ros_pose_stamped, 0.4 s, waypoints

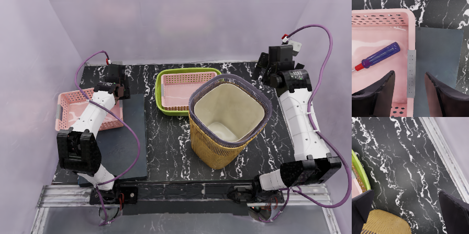R 363 -332 315, 72 -37 -59, -45 -89 0, 92. L 411 297 168, 66 24 -71, 20 -97 -14, 43. Camera -181 25 951, 51 1 -86, -1 -100 -2
right_pose: {position: {x: 0.3633, y: -0.3318, z: 0.3154}, orientation: {x: 0.868, y: -0.206, z: 0.439, w: 0.107}}
right_gripper: {position: 0.0917}
left_pose: {position: {x: 0.4113, y: 0.2968, z: 0.1678}, orientation: {x: -0.922, y: -0.070, z: -0.366, w: 0.105}}
left_gripper: {position: 0.0435}

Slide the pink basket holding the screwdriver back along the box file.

right_pose: {position: {x: 0.3634, y: -0.3319, z: 0.3155}, orientation: {x: 0.867, y: -0.207, z: 0.440, w: 0.107}}
left_pose: {position: {x: 0.4083, y: 0.3013, z: 0.1078}, orientation: {x: -0.922, y: -0.057, z: -0.370, w: 0.098}}
left_gripper: {position: 0.0439}
